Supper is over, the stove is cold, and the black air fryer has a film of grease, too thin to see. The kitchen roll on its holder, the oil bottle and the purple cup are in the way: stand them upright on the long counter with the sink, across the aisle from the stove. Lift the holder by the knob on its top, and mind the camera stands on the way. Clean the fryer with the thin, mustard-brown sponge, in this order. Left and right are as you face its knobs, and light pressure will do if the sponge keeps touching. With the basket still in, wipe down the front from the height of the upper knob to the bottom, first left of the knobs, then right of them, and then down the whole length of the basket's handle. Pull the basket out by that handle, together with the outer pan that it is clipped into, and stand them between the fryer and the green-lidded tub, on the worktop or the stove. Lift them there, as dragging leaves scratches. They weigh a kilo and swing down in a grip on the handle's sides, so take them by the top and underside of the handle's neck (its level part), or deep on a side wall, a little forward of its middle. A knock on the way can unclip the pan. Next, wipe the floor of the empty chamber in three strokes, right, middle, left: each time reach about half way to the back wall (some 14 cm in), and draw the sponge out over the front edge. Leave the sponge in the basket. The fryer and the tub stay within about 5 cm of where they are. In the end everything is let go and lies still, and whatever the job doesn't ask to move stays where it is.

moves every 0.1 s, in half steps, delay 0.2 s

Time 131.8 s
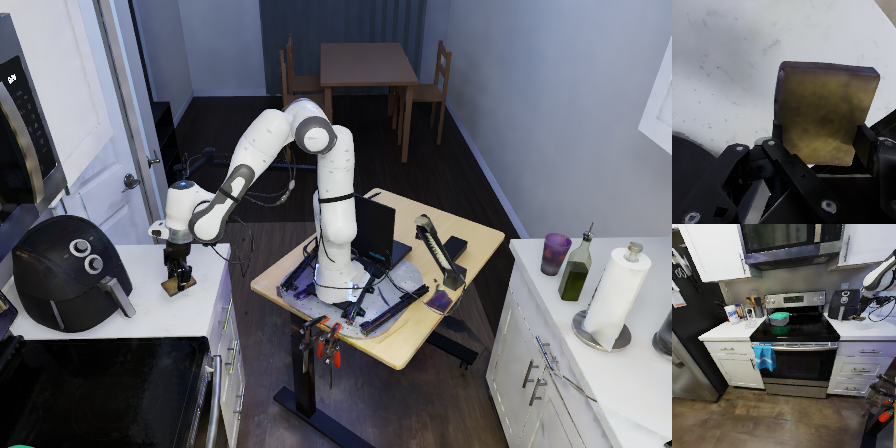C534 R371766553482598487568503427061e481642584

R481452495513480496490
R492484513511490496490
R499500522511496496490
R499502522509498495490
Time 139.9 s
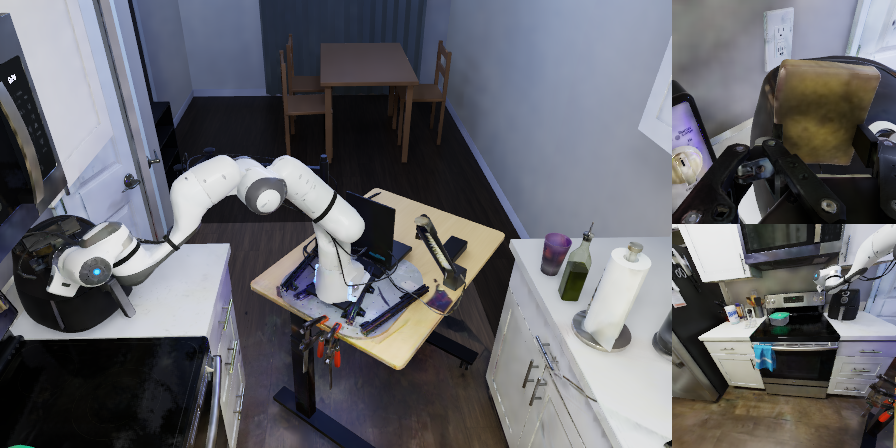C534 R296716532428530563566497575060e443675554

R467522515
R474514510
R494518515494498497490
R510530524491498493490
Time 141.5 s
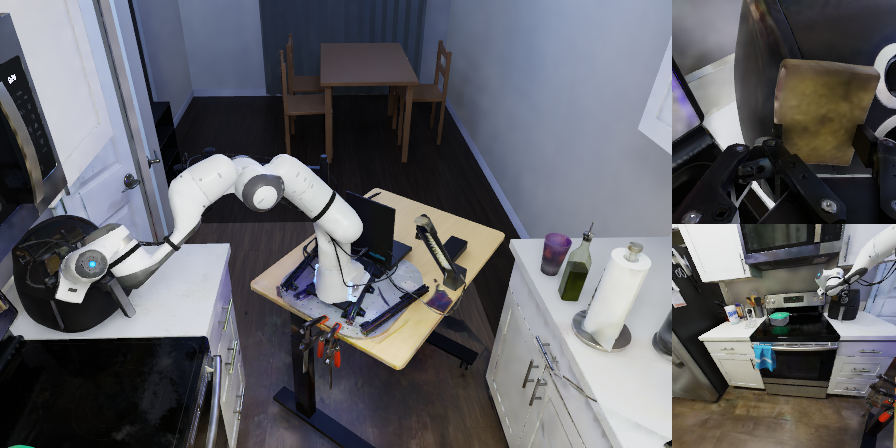C534 R303736532439554558566494575060e441675558

R515590508498500510490
R513590508503500517490
R511588510504498523490
R508586511506498525490
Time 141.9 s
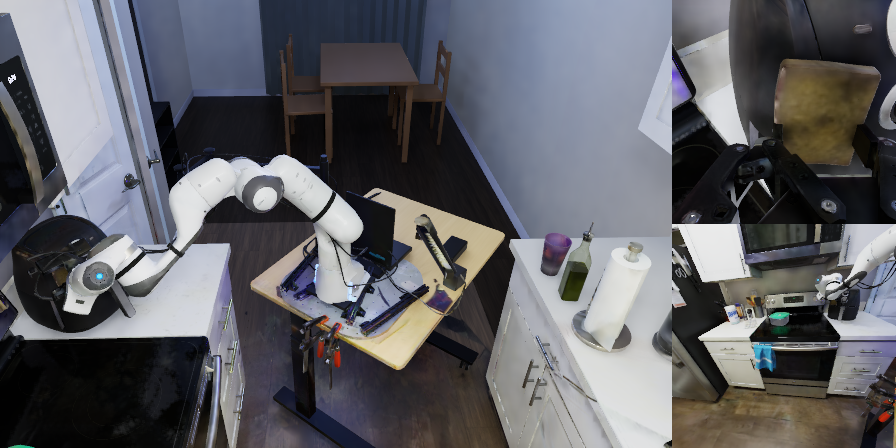C534 R305745531440555558566495575060e441675557

R506584513506498527490
R503584517504498527490
R501584518502498525490
R499584518502498525490
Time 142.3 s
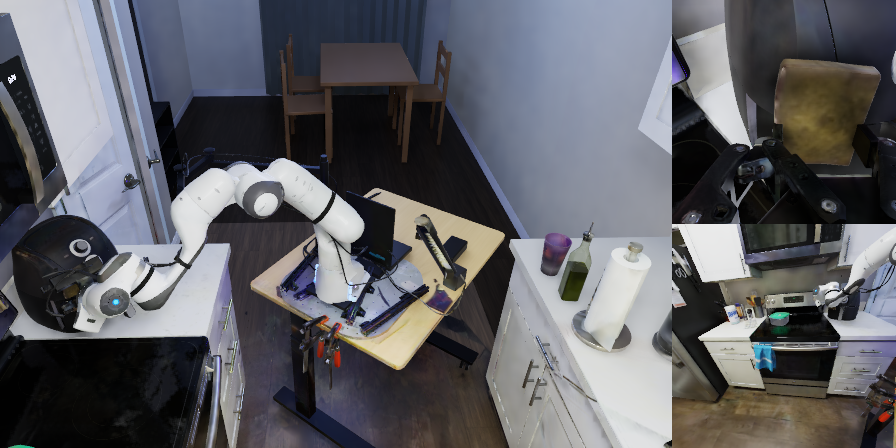C534 R308756529434546560567499574060e441678553

R499584518501498522490
R499582518499498522490
R499580520499498522490
R497576520501498522490
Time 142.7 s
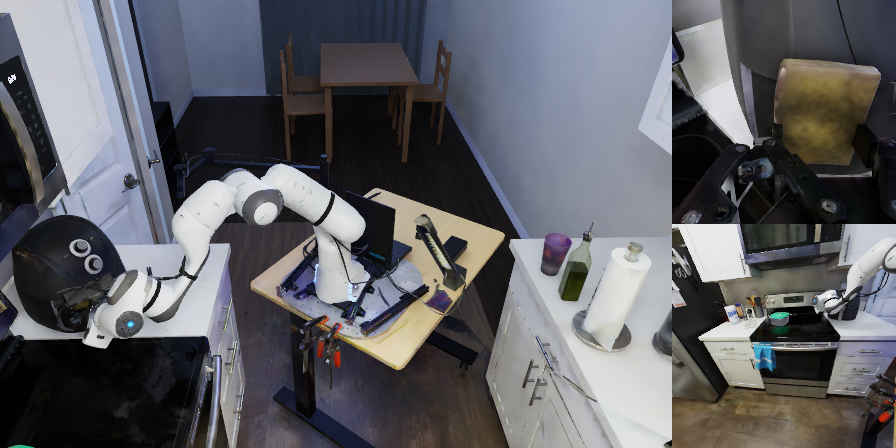C534 R309765528431538561567504574060e440682550

R497574520503498523490
R497572520503498523490
R495554519501498518490
R491536519500498514490
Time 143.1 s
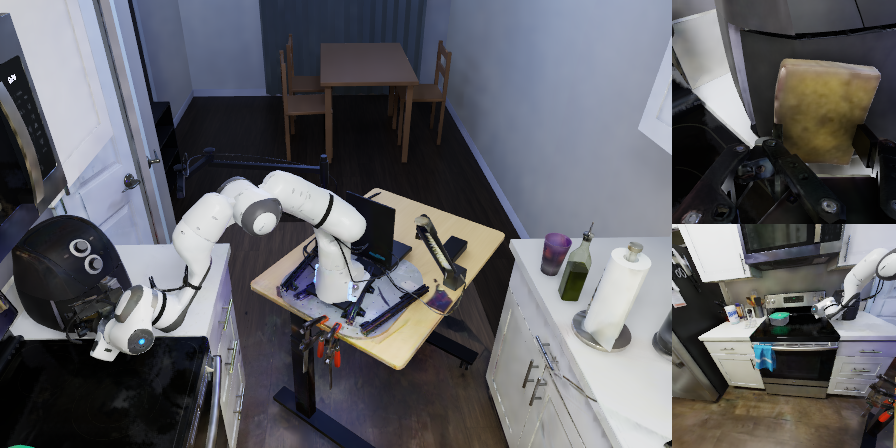C534 R311776528427531561566510574060e439687547

R489516519500498510490
R487506516499498508490
R504502499499498508490
R523502483499498508490
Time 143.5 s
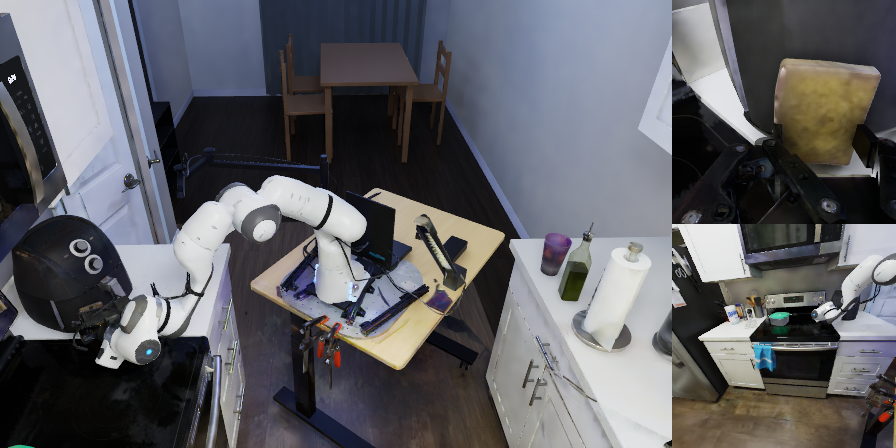C534 R311781529426528561566512574060e439691545

R541494468501496506490
R558484454502494502490
R559446463500490498490
R554408480499486494490
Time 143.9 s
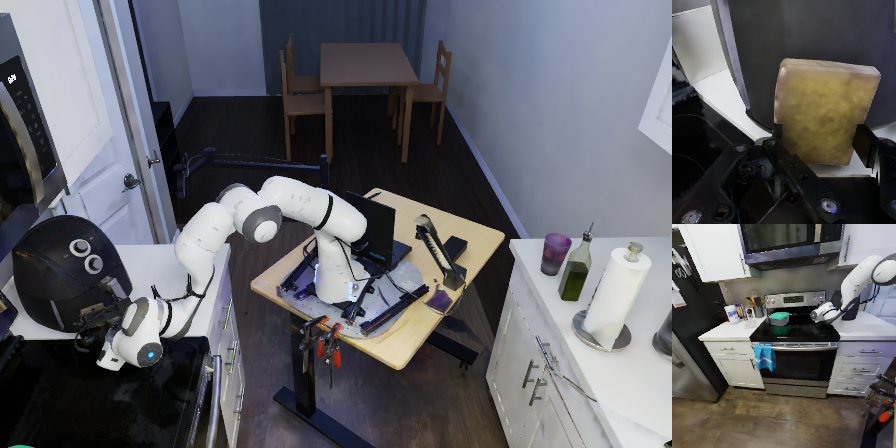C534 R313781527426526561566513574060e440690544

R548372502500482490490
R545350513501478484490
R546346515501474480490
R548348518501472478490
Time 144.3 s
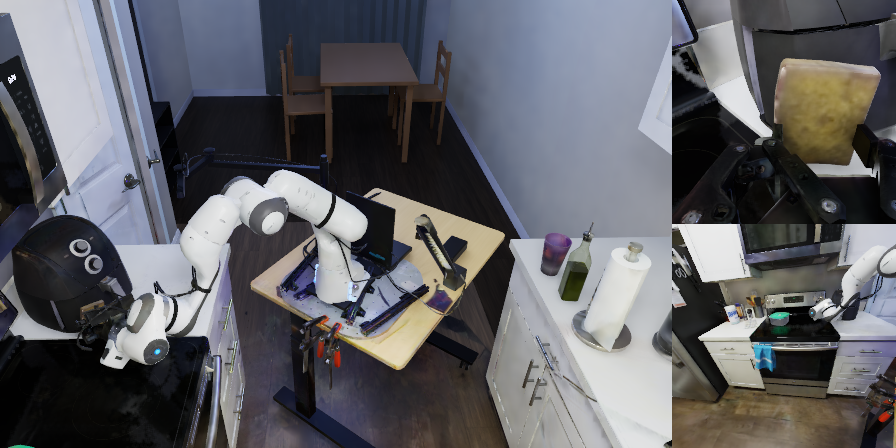C534 R318769522423526559563512577060e445682544

R552358532501470478490
R557368547501468478490
R560402568501468478490
R562430583501470480490
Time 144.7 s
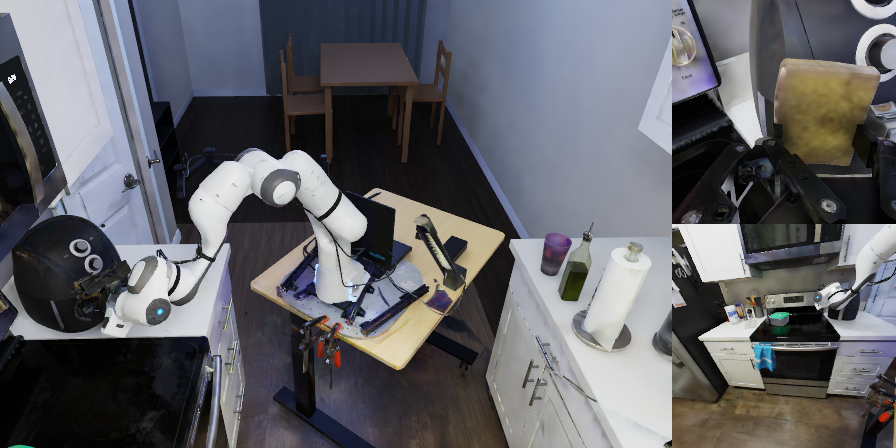C534 R320746523420531551556506583060e453665554

R561454589503472482490
R561470591502474484490
R559476590502474484490
R559478590502476484490
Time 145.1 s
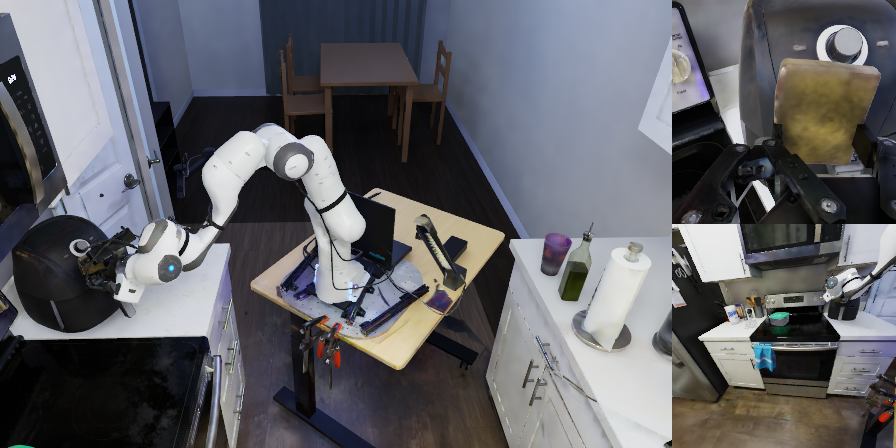C534 R324734533418537543548502588060e462654565

R559476590502476484490
R557474590502476486490
R556476584502476488490
R549482560502480490490
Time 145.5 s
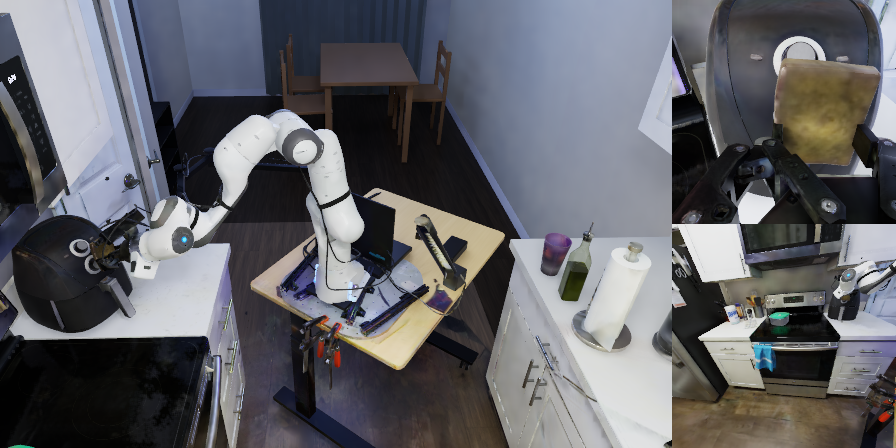C534 R328730548417543536539498592060e471647575

R547486550502482490490
R543488537501484492490
R539490533501484492490
R535490532501484494490
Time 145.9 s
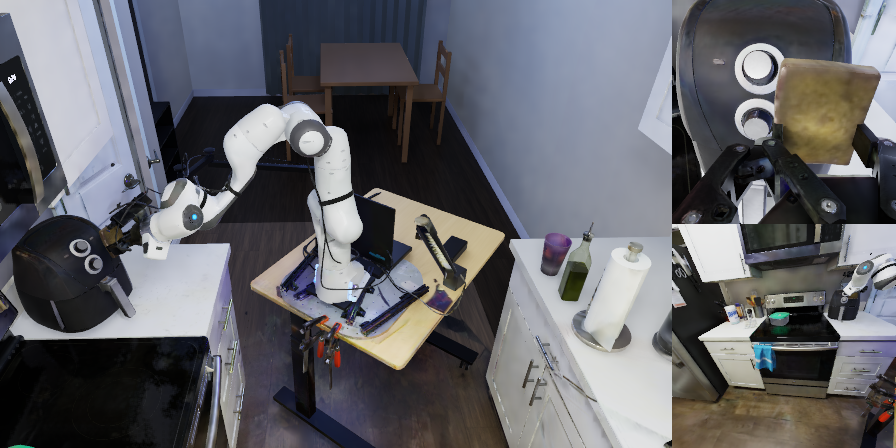C534 R332727559417546531533496594060e478644582

R534492528501486494490
R531494523501488496490
R530494517501488496490
R528496515501488496490
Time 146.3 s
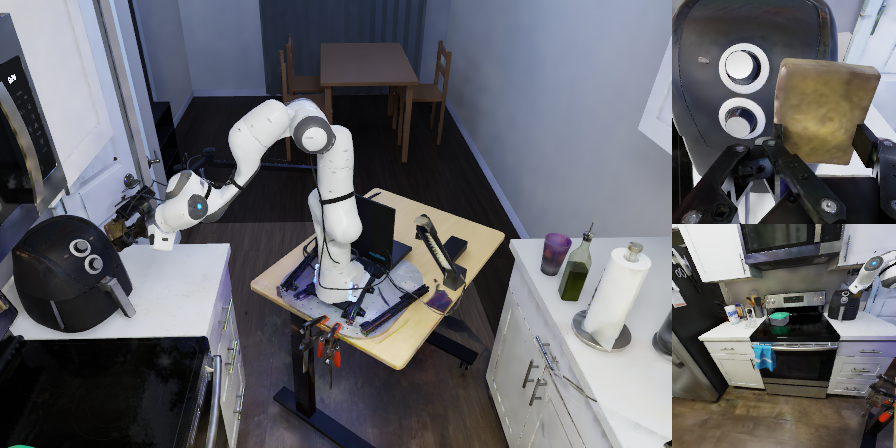C534 R334726564417548529530495595060e481643585

R528496515501488496490
R528496515501488496490
R527496510501490496490
R526498504500490498490
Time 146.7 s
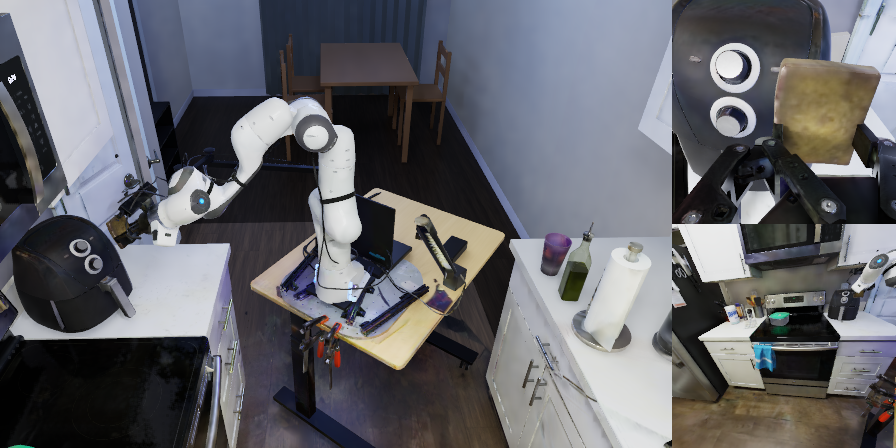C534 R334725567417549527528494596060e482642586

R524498500500492498490
R523500496500492498490
R521500497500492498490
R521500497500492498490
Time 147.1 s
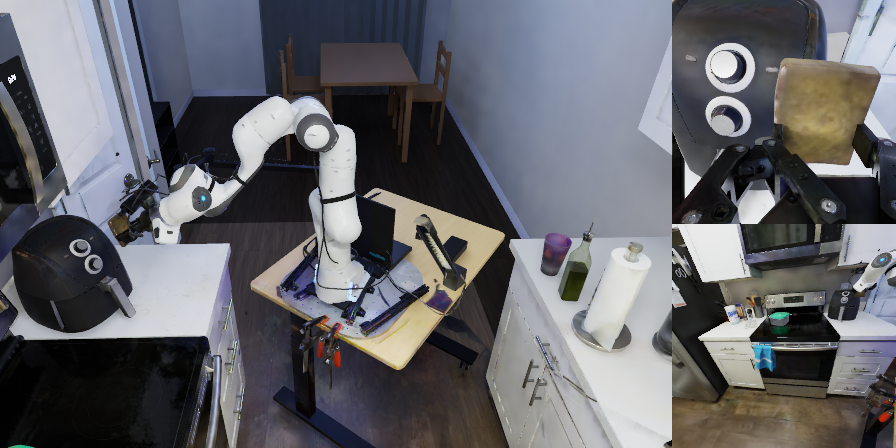C534 R335724568417549526527494596060e483642587

R518500499500494498490
R514498500
R508498499
R505500497
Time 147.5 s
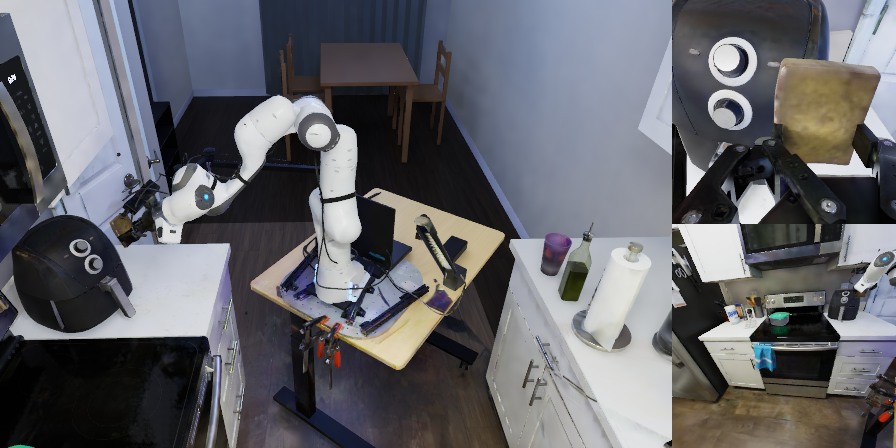C534 R337725568417550524524494597060e485642588

R499500496
R496502497
R496502499
R496502501
